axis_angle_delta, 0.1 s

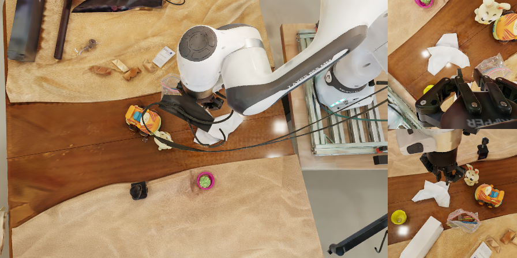R 496 97 181, -3 2 -100, 86 -50 -4, 31. Camera 525 344 974, -1 -21 -98, -100 5 0

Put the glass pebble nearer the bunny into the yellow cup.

position: 4.6 1.8 -0.3; rotation: -0.23 0.05 -0.97 4.2; gripper: 3.0
